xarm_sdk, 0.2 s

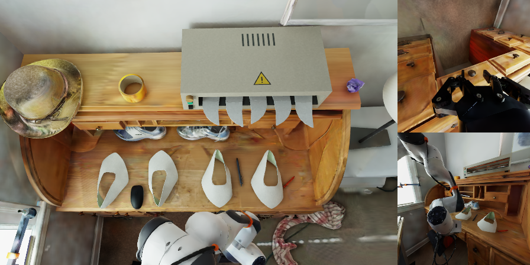R 382 -200 74, 37 44 -82, -13 90 42, 60. Camera 335 -145 1435, 34 8 -94, 16 -99 -2
arm.set_servo_cartesian([382.3, -199.9, 74.1, 152.6, 23.1, 176.8])
arm.set_gripper_position(575)

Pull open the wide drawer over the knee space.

arm.set_servo_cartesian([386.0, -201.1, 76.1, 152.1, 24.9, 176.6])
arm.set_gripper_position(576)
